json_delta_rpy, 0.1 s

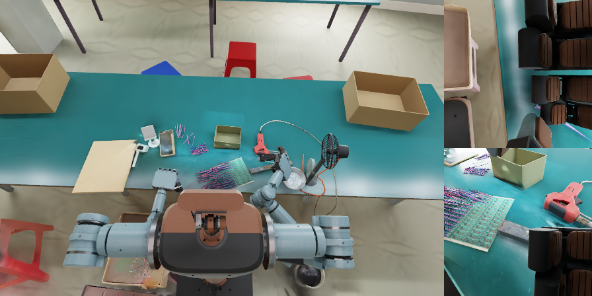R 468 -273 122, 31 75 -58, -46 65 61, 144, tips -79 -43 124, -125 -203 92, -100 -217 86, -14 -82 62, 5 -92 53. L 380 223 13, -4 4 -100, 96 28 -2, 0, tips -72 87 95, -66 99 98, -38 89 79, -12 82 62, 8 92 54. Camera -156 -18 1219, 53 -1 -85, 0 -100 2

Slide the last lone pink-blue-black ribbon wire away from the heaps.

{"right": {"grip": 1.00}, "left": {"position": {"x": 2.7, "y": -2.9, "z": 1.3}}}
